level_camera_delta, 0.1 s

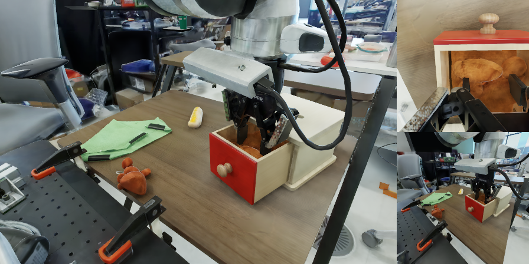R 87 250 360, -1 100 1, -58 -1 82, 53. Camera 325, -3 51 86, 100 5 0

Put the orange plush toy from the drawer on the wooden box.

R500502496499500499501
